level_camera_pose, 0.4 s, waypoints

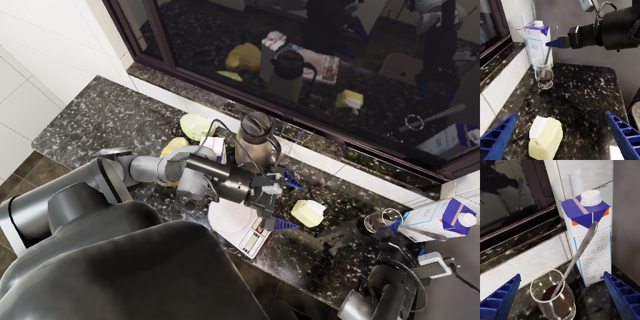R 467 654 65, 71 27 65, 61 23 -76, 97. L 156 605 136, 93 28 -24, -25 1 -97, 102. Camera 837, 0 91 41, 100 0 0
R617663266571527565561523424097 L539651284593528476475501403102

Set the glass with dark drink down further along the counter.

R609690272566534567572501430103 L539651284593528476475501403103
